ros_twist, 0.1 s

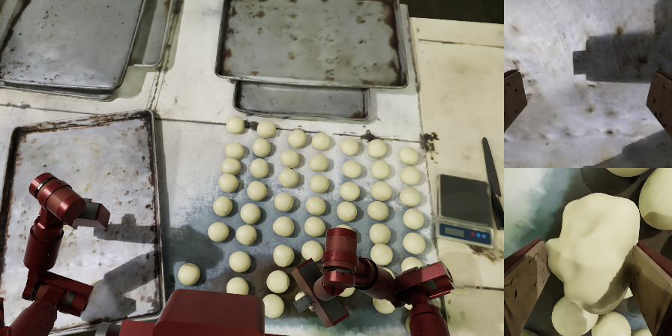R 211 -184 82, 4 4 -100, 80 60 6, 43. L 349 414 64, 4 1 -100, -1 -100 -1, 74. Camera 22 -39 1114, 46 3 -89, 9 -100 2

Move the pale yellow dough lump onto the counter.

right_twist: {linear: {x: -0.037, y: -0.011, z: -0.011}, angular: {x: -0.04, y: -0.01, z: 0.12}}
right_gripper: {position: 0.041}
left_twist: {linear: {x: 0.000, y: 0.000, z: 0.000}, angular: {x: 0.00, y: 0.00, z: 0.00}}
left_gripper: {position: 0.074}
